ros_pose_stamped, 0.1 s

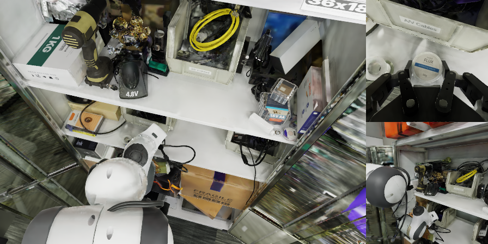R 744 124 19, 57 11 -81, 19 -98 0, 56. Camera 272 -87 946, 53 8 -84, 17 -99 1
pose: {position: {x: 0.7440, y: 0.1238, z: 0.0188}, orientation: {x: -0.947, y: -0.093, z: -0.306, w: 0.029}}
gripper: {position: 0.0561}

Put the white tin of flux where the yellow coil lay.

pose: {position: {x: 0.7380, y: 0.1223, z: 0.0306}, orientation: {x: -0.947, y: -0.093, z: -0.306, w: 0.029}}
gripper: {position: 0.0167}
